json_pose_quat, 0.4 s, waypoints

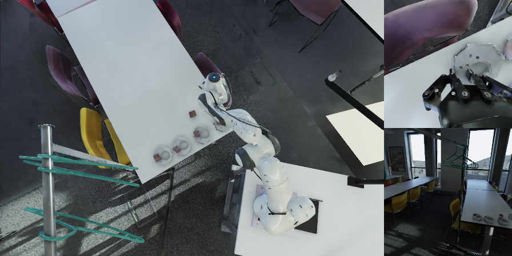R 482 -628 30, 2 -2 -100, -33 94 -3, 36. Camera 469 -36 1442, 6 -25 -97, -98 -22 0
{"arm": {"position": [0.482, -0.628, 0.030], "rotation": [0.008, -0.168, 0.986, -0.014], "gripper": 0.036}}

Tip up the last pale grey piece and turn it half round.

{"arm": {"position": [0.480, -0.626, 0.029], "rotation": [0.006, -0.168, 0.986, -0.012], "gripper": 0.001}}
